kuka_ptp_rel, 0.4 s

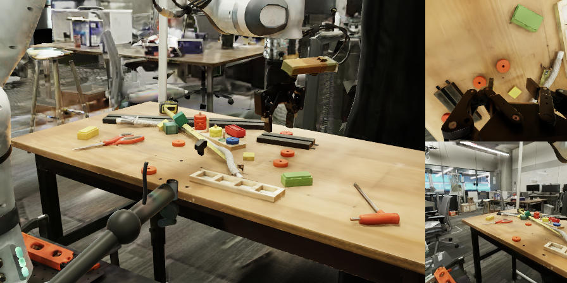R joints -23 27 0 -93 -1 119 -91, 618 -267 97, -1 -2 -100, -93 37 1, 60. Camera -446 -809 437, 78 54 -30, 57 -82 0

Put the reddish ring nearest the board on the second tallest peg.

PTP_REL {A1 -0.49, A2 1.18, A3 -0.18, A4 -0.59, A5 0.07, A6 1.77, A7 -0.71}
GRIP(59.0)
